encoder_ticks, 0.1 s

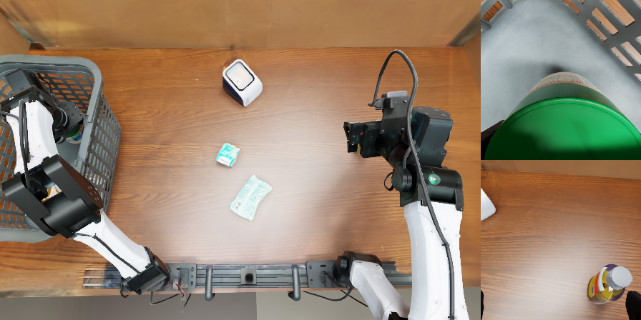R joints -10 63 63 -43 -11 -10, 328 -268 270, 75 7 -65, 8 -100 -1, 95. L joints 32 120 102 -54 -4 -10, 405 512 117, 23 23 -95, 67 -74 -1, 68. Camera 29 34 896, 33 -1 -95, -2 -100 0
1939,2766,2760,1562,1917,1939,95,2417,3414,3209,1435,2003,1934,68

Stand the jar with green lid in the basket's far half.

1939,2766,2760,1562,1917,1939,96,2425,3440,3189,1441,2018,1944,61
